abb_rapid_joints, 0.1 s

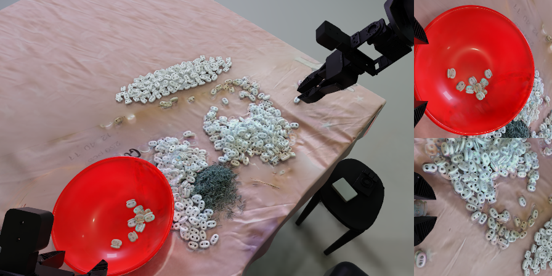R joints -62 -77 71 -115 -81 50 -2, 460 -293 59, 43 30 -85, 57 -82 -1, 21. L joints -111 73 -115 -97 53 37 -47, 504 352 134, 26 -43 -87, -85 -52 1, 70. Camera 265 279 722, 37 -38 -85, -73 -69 -1
T_ROB_R: MoveAbsJ [-61.8,-77.0,70.5,-114.5,-81.4,49.8,-1.8], vmax, fine, tool0;
T_ROB_R: g_MoveTo 21.3;
T_ROB_L: MoveAbsJ [-111.3,73.5,-115.2,-96.7,52.5,37.4,-47.2], vmax, fine, tool0;
T_ROB_L: g_MoveTo 69.7;

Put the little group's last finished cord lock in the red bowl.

T_ROB_R: MoveAbsJ [-62.3,-76.3,69.9,-117.0,-80.8,48.0,-0.9], vmax, fine, tool0;
T_ROB_R: g_MoveTo 14.9;
T_ROB_L: g_MoveTo 69.9;
